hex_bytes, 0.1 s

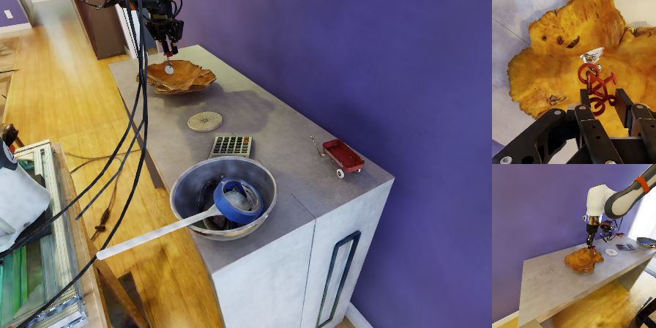R -268 290 961, 2 100 0, -91 2 42, 30. Camera 439, -4 64 77, 100 6 0

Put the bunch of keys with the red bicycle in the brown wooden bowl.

7FC8037FE800800800FFF
